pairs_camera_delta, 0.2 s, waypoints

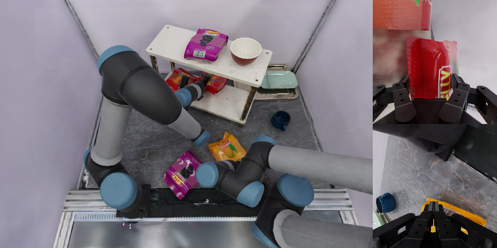R 232 183 864, 59 9 80, -63 68 38, 1. L 109 -209 1077, 47 -37 80, 24 -82 -52, 60. Camera 947, -5 -50 -86

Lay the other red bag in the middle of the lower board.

R: grip=-1 | L: position x=-3 y=+4 z=-7 rotation rx=+0.1 ry=+0.1 rz=+0.0 grip=-23
